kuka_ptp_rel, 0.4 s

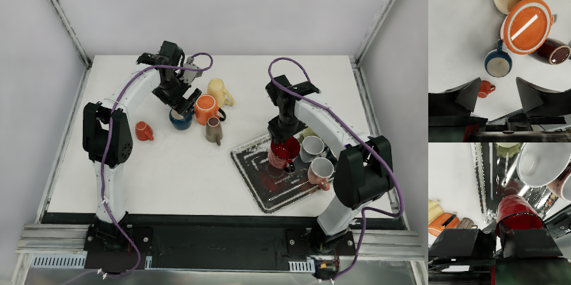R joints 23 95 79 -67 12 83, 295 -181 116, 18 -15 -97, -86 -50 -9, 7. L joints -19 120 108 -58 8 19, 427 152 106, 25 -22 -94, -65 -76 0, 90. Camera -182 -6 940, 49 3 -87, 2 -100 -2

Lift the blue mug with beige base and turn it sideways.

R: PTP_REL {A1 0.03, A2 0.20, A3 0.23, A4 -0.22, A5 0.10, A6 -0.23}
R: GRIP(0.0)
L: PTP_REL {A1 -0.12, A2 0.02, A3 0.36, A4 0.10, A5 -0.07, A6 -0.03}
L: GRIP(91.0)
